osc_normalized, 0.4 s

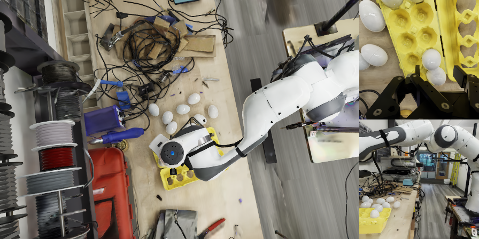R 771 192 96, 3 1 -100, 10 100 2, 62. Camera 749 219 1263, -3 -15 -99, -99 17 0

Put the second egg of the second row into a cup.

[0.004, 0.003, -0.230, 0.000, 0.000, 0.000, -0.42]
